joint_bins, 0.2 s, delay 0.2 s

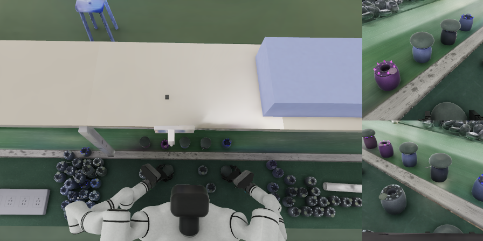R joints -26 102 -105 -88 -96 -39 98, 255 -232 28, 56 43 -70, 61 -79 0, 65. L joints -2 -89 157 95 31 -15 -69, 256 103 26, 51 -49 -71, -70 -72 -1, 65. Camera 34 37 1360, 36 -1 -93, 1 -100 1

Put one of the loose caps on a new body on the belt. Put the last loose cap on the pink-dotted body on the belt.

127 128 127 126 126 129 130 163 130 128 127 128 130 129 128 163
